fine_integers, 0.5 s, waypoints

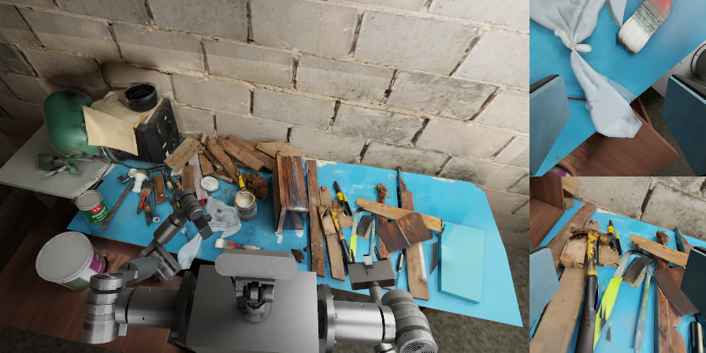R 316 -402 209, 93 1 -36, 10 -96 24, 82. L 383 258 169, 1 -5 -100, -77 -64 2, 62. Camera -150 -22 1362, 57 2 -82, 6 -100 2
31611,-40213,20934,24538,3408,16895,8200,38318,25832,16857,28073,-13154,519,6171

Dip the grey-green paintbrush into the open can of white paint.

31622,-40212,20932,24544,3400,16878,8200,37495,12051,11746,22935,-20376,691,6037
